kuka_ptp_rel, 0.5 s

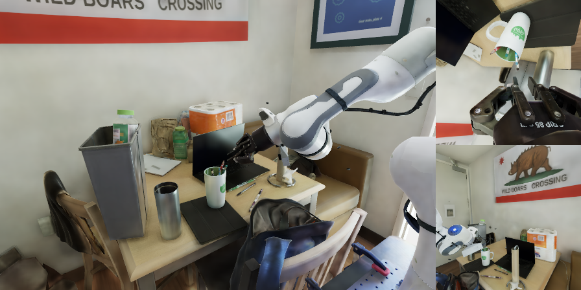R joints 98 -43 -106 -148 -21 194 -69, 583 70 251, 62 51 -60, -77 55 -33, 27. Camera -49 512 597, 80 -49 -36, -53 -85 -3

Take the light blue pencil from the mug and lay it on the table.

PTP_REL {A1 0.02, A2 -0.13, A3 0.05, A4 -0.03, A5 0.41, A6 0.14, A7 -0.42}
GRIP(27.7)
